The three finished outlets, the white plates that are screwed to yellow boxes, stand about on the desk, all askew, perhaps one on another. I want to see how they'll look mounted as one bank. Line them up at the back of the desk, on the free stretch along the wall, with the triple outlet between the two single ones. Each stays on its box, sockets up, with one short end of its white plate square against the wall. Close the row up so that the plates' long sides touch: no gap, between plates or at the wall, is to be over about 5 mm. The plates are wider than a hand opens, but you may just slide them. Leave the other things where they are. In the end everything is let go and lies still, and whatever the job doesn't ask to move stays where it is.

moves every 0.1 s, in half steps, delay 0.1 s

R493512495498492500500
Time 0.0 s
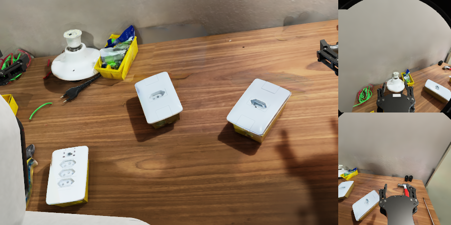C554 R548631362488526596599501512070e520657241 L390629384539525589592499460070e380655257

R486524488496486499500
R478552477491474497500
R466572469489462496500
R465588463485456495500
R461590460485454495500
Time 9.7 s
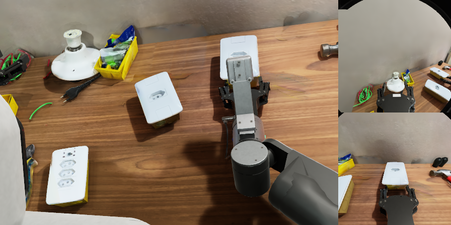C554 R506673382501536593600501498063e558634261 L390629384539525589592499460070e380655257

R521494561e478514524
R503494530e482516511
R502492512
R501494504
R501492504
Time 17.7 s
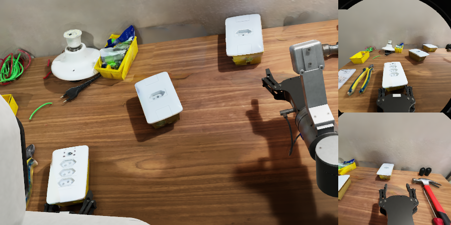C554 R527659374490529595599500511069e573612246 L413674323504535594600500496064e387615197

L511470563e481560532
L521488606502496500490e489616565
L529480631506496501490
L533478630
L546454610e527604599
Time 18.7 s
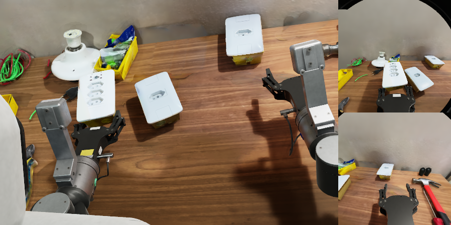C554 R528659374490529595599500510069e573612245 L430659359501535594600500499064e395648226

Re500502502 Le474506517
Re500502502 Le475506519
L544476517500502500490
Re500500502 L544476517e508522547
Re500500502 L524482510e483514540
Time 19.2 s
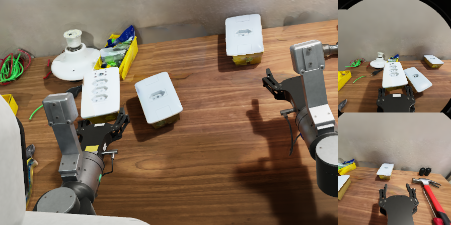C554 R527659373490529595599500511069e573612245 L435656361502535594600499498064e392651233

L545494525502504502490
Re500500500 L545496525e505520554
Re500500500 L522496512e485512543
L545496527500504502490
Re500500500 L545496525e512514555
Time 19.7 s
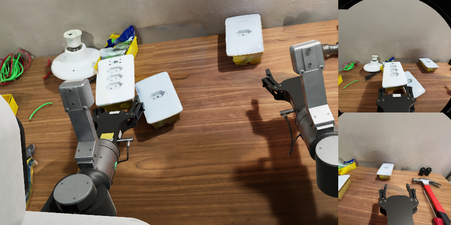C554 R527659374490529595599500511069e573612245 L443655365504534594600500496064e393655243

L565496537500504500490
L589504554500506502490
L611508564500508500490e551506605
L607510567500508500490e542498612
L601518570502508502490
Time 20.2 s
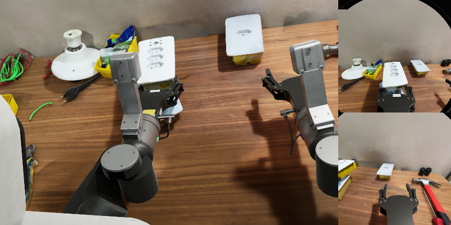C554 R527659374490529595599500511069e573612245 L464656377509535593600499490064e404657261

L598530570502506502490
L571564561e527482583
L544586553e509482576
L513570549499498506490
L501544542
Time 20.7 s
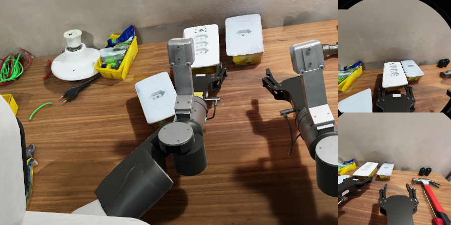C554 R527659374490529595599500511069e573612245 L485669391514534593599499486064e413654280

L495516527
L488508512e488494524
L489504504e485496521
L487502506
L487504506
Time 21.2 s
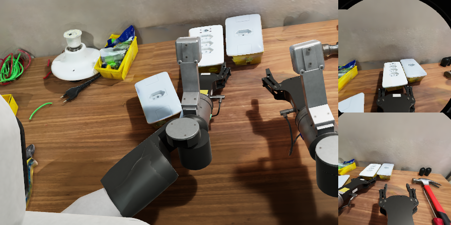C554 R527659374490529595599500511069e573612245 L486672395514534593599499485064e414652285

L485506505
L489504504
L494500503
hold
hold
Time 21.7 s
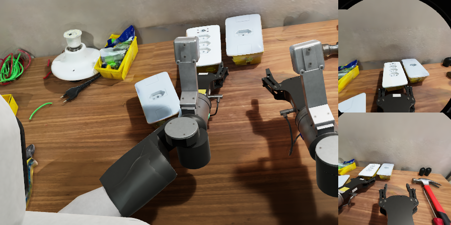C554 R527659374490529595599500511069e573612245 L485672396513535593599500487064e413652286

hold
hold
L501506504500500500508
L504510510
L510510512
L517506513e496486537
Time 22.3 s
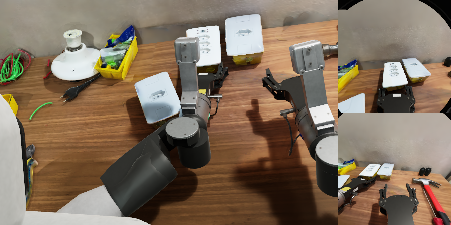C554 R527659374490529595599500511069e573612245 L485674397512535593599500487065e414651288

L515504514e491484544
L507500515
L502500512
L502502510
L503502508e490490526
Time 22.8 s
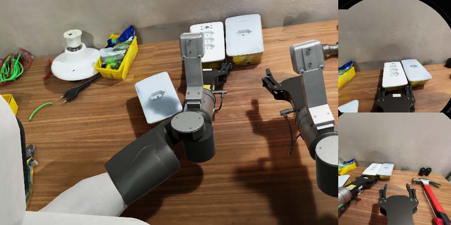C554 R527659374490529595599500511069e573612245 L487674400512534593599500487065e413648294

L501502508e487488531
L499500508
L499500506
L499500506500500500514
L499500504500500500506e494496511
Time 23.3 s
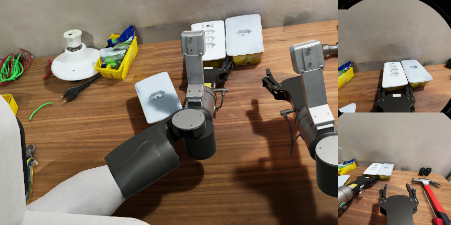C554 R527659374490529595599500511069e573612245 L487674401512534593599500487065e412647298

Le493496509
hold
hold
L500504500
L500504500
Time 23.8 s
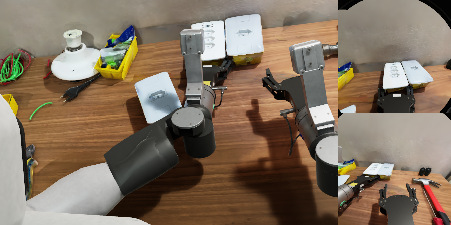C554 R527659374490529595599500511069e573612245 L487674402512534593599500487069e412646299

hold
hold
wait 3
L498500490
L497500482
R485504495 L496500464
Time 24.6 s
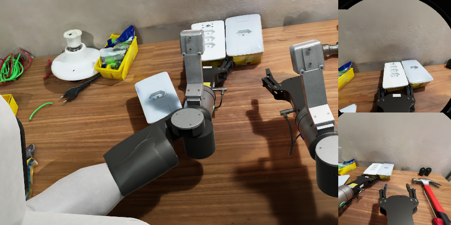C554 R527659374490529595599500511069e573613245 L487674401513534593599500487069e411646299

R469506487500498500500 L494498454
R434514473498494500500 L483466462e459508499
R413516465496492501500 L469432475502502500500e449502509
R389520456496488503500 L445408485506508499500
R384520453496488501500 L424412483504510497500
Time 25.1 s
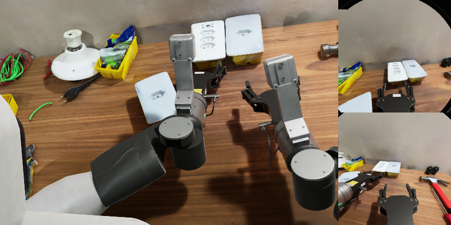C554 R511661367485529594599499516069e570619246 L481664392515534593599500484069e398648296

R380522450494488501500 L399438477502512500500
R378518452496488503500e459566497 L389462469502516500500
R380518452496488503500e450570494 L378488475504516499500e354484444
R382522450496490503500 L371500484504516499500e359470435
R382522454496490503500 L366510489502512500500
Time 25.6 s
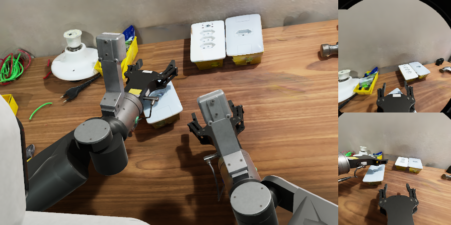C554 R482666356477532592597498525069e561632246 L454655387529532590595500469069e367643289

R383526456494490503500 L368510491502510502500
R423530479496494503500 L370510490502510502500
R459536499 L370512490502510502500
R489522506 L377512491503510504500
R494506503 L385514492503508504500e433410455
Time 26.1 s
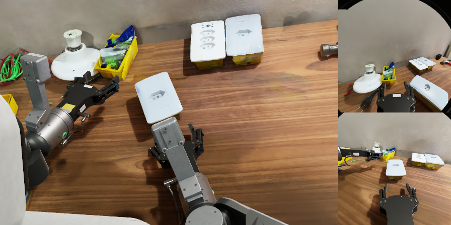C554 R466672351472534590596500530069e552642248 L426657385538530588592499460069e341627277

L414512495500506502500e460436466
L438512495
L469504497
L489504498
hold
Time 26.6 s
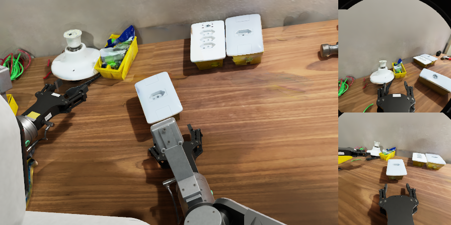C554 R465673351472534590596500530069e551642248 L410659384541530586590500457069e331613271

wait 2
R496506511500498500500
R491512520
R491510528
R487506529
R489502530
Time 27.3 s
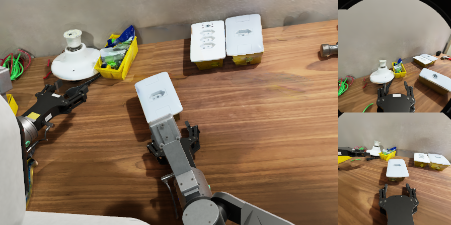C554 R463675355471534589595500531069e549644251 L410659383541530586590500457069e331613271

R493500528
R495500527
R493500528
R495500519500498500470
R499498508500498500470
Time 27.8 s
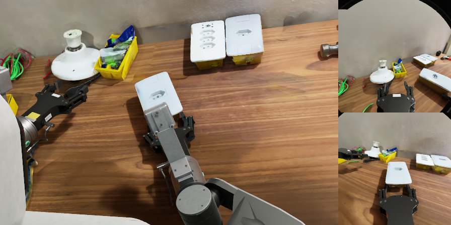C554 R461675361471534589595500531066e546646255 L410659383541530586590500457069e331613271

R504500501500500500478
R504500499500502500478
R502500500500500500478
hold
hold
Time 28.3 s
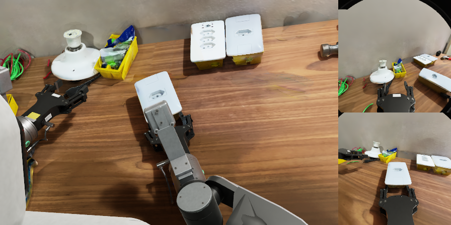C554 R461675362470534589595501532063e545646255 L410659383541530586590500457069e331613271

hold
hold
R501484506500504500490
R500466514
R495468566502520500490
R498480616502538500490
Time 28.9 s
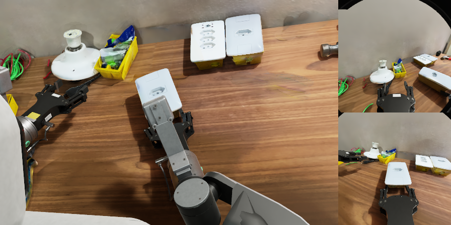C554 R463672367478535591597499524063e540647259 L410659383541530586590500457069e331613271

R489492632503540504490
R491494632503538504490e362522573
R496502594502524502490e407508551
R498510557500508502490
R503508528
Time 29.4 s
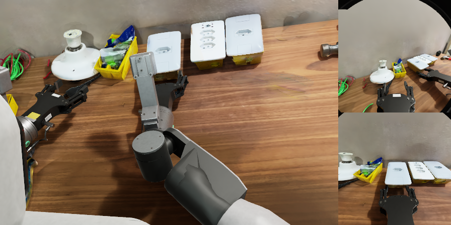C554 R462673392501534594600500499063e518653272 L410659383541530586590500457069e331613271

R502498512
R499496504
R498496502
R498496502
R498496502
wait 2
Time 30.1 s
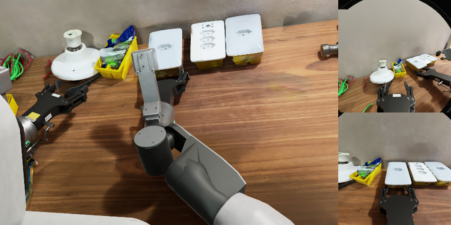C554 R462673394501534594600500499063e517652274 L410659383541530586590500457069e331613271

hold
hold
R513504506500502500508
R526510512
R529512513
R522510512
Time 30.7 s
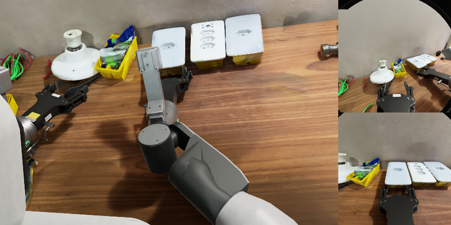C554 R466674396501534594600501498063e518652274 L410659383541530586590500457069e331613271

R516504509
R514502508
R510502508
R505502507
R503500508
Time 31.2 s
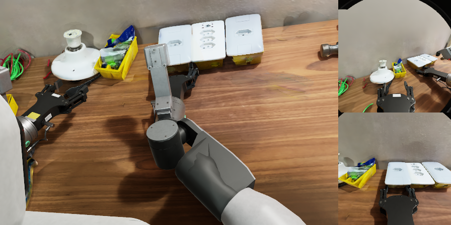C554 R468675398502533594600501498063e519651275 L410659383541530586590500457069e331613271

R501500508
R501500508
R499500508
R497500507
R497500507
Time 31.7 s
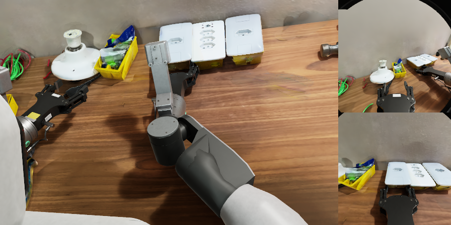C554 R468675399502534594600500498063e519651276 L410659383541530586590500457069e331613271

R499500504500502500514
R501500504500502500507
R502500500500500498505e505496507
Re507496507
hold
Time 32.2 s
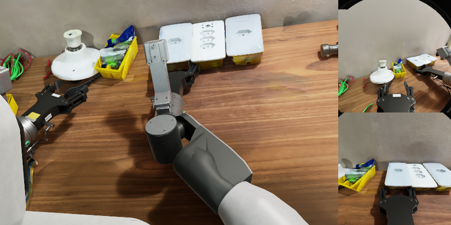C554 R468675400502534594600500498069e519651277 L410659383541530586590500457069e331613271

hold
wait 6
R499500492
R499500482
R496502464
R496506452
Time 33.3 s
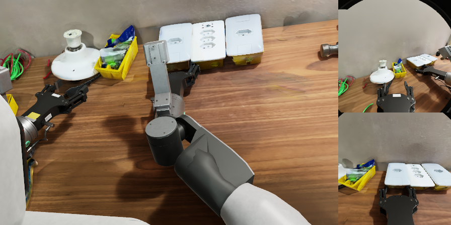C554 R468674398503533594600500497069e520651276 L410659383541530586590500457069e331613271

R494482440
R492458432502500500500
R487442437507500503500
R486446444504498501500
R491460461
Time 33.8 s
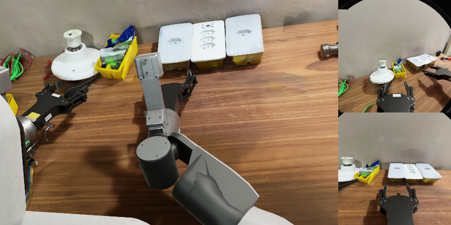C554 R467664384503530595600500497069e524653268 L410659383541530586590500457069e331613271

R494472475502498502500e496506478
R498490486e493506483
R497502492
R498504498
hold
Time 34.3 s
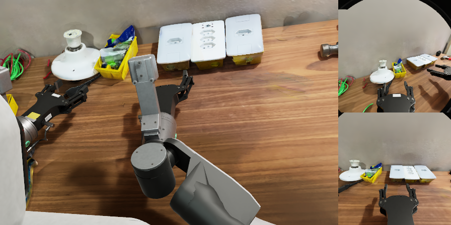C554 R466659380502529596600501497069e524654264 L410659383541530586590500457069e331613271

hold
hold
hold
hold
hold
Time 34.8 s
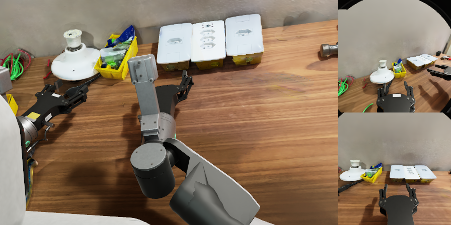C554 R466659380502529596600501498069e524654264 L410659383541530586590500457069e331613271

hold
hold
hold
hold
hold
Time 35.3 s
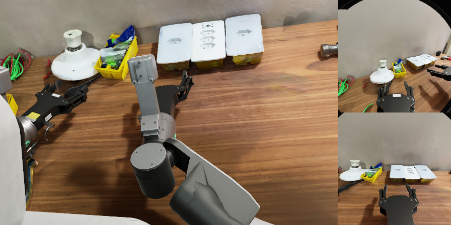C554 R466659380502529596600501498069e524654264 L410659383541530586590500457069e331613271

done
